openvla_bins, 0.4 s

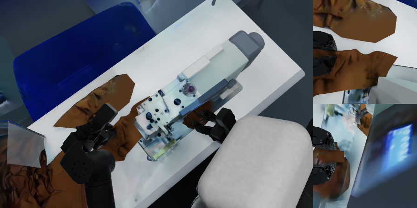R 152 54 1051, -57 -27 78, 64 -74 21, 26. L -167 92 1039, 26 -7 96, 73 67 -15, 9. Camera 1071, 0 -28 -96

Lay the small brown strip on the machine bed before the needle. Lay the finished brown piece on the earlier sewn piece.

119 138 126 128 126 116 0 124 112 132 134 123 134 0
